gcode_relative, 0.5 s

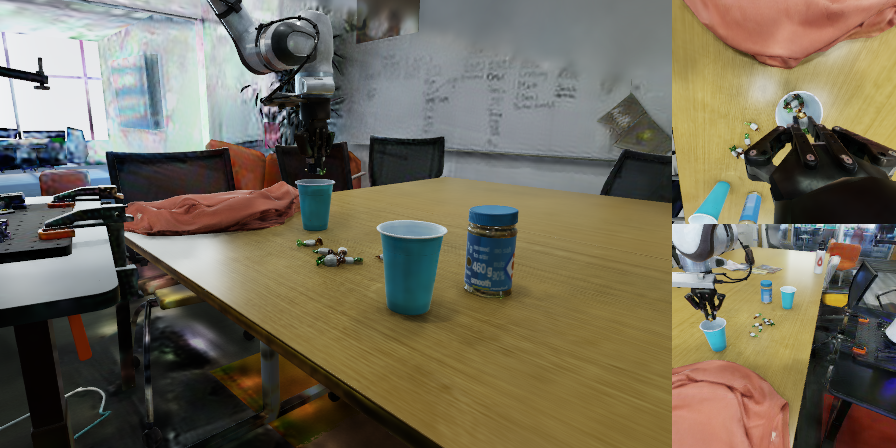R 669 188 152, 0 0 -100, 91 42 0, 21. Camera 158 -759 267, 50 83 -23, 86 -51 0

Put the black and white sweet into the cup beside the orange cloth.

G91 G1 X-2.8 Y1.5 Z-49.8 A0.0 B0.0 C0.0 S3.4
